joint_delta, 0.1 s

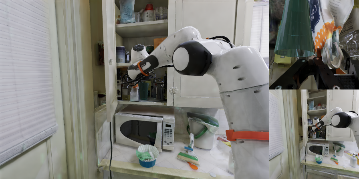R joints 10 16 -19 -85 -23 150 36, 814 -128 511, 70 -37 -61, 46 89 -1, 35. Camera -78 423 561, 85 -52 -11, -52 -85 0

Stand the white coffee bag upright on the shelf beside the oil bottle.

R501504498504497494507465
